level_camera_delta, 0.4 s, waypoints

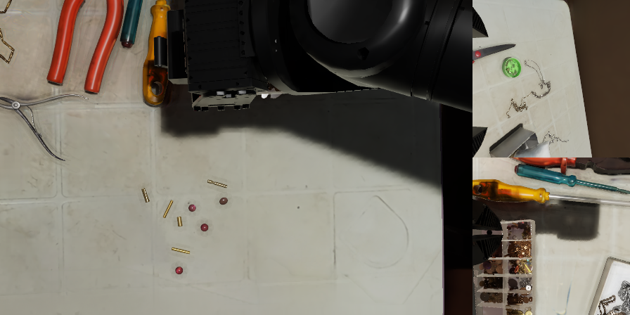R 36 694 83, 0 100 -1, 100 0 4, 5. L -341 572 161, 21 58 79, 96 2 -27, 94. Camera 727, 9 100 -1, 100 -9 0

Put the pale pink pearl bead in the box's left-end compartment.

R497497502501500501495
